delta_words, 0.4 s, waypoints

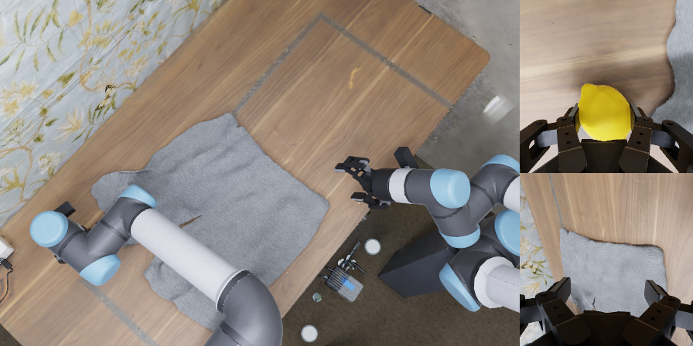R 211 1221 329, -62 75 25, 51 62 -60, 85. L -444 1373 194, -1 100 0, 76 0 65, 52. Camera 1412, 0 96 28, 100 0 0

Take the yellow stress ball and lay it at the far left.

R right 0 open 1 L right 1 down 2 near 1 tipaway 0 close 33
